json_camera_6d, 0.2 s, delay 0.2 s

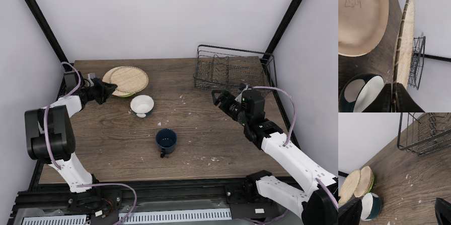R 203 -60 815, -36 -49 79, 71 41 58, 75. L -245 -114 920, 66 -32 68, 31 -72 -63, 4. Camera 860, 1 -54 -84
{"right": {"position": [0.203, -0.060, 0.815], "rotation": [0.607, -0.769, -0.199, 0.706, 0.407, 0.579], "gripper": 0.075}, "left": {"position": [-0.245, -0.114, 0.920], "rotation": [-0.688, -0.620, 0.376, 0.305, -0.718, -0.625], "gripper": 0.004}}

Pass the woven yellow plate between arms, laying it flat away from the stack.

{"right": {"position": [0.170, -0.065, 0.801], "rotation": [0.676, -0.736, -0.013, 0.550, 0.493, 0.675], "gripper": 0.075}, "left": {"position": [-0.187, -0.109, 0.882], "rotation": [-0.696, -0.627, 0.350, 0.268, -0.679, -0.684], "gripper": 0.000}}
